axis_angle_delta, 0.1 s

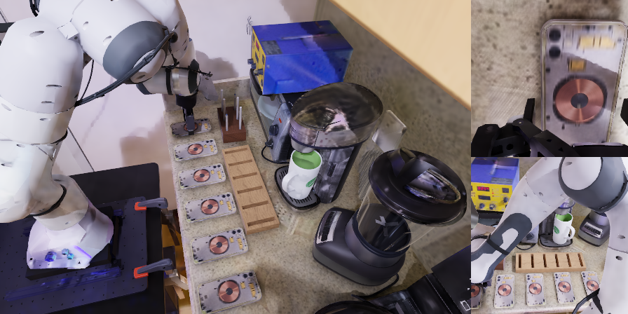R 340 378 9, -3 0 -100, 2 -100 0, 84. Camera 324 -455 749, 15 65 -75, 97 -23 0

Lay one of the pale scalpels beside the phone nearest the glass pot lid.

position: -0.2 -0.1 0.7; rotation: -0.42 0.60 0.68 0.1
